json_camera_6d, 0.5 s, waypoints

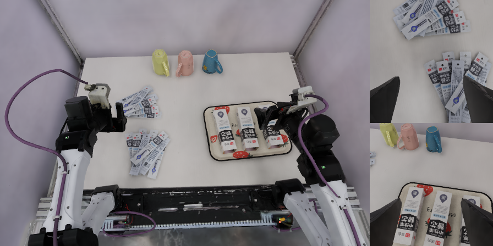R 274 -53 727, -32 -76 57, 95 -25 21, 83. L -260 -17 809, 15 -40 90, 99 8 -13, 83. Camera 907, -1 -46 -89
{"right": {"position": [0.274, -0.053, 0.727], "rotation": [0.016, -0.605, -0.796, 0.946, -0.249, 0.208], "gripper": 0.083}, "left": {"position": [-0.260, -0.017, 0.809], "rotation": [0.023, -0.912, -0.409, 0.988, 0.082, -0.128], "gripper": 0.083}}

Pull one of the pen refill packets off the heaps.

{"right": {"position": [0.274, -0.053, 0.727], "rotation": [0.016, -0.605, -0.796, 0.946, -0.249, 0.208], "gripper": 0.083}, "left": {"position": [-0.233, -0.122, 0.897], "rotation": [0.548, -0.748, -0.375, 0.677, 0.660, -0.326], "gripper": 0.083}}
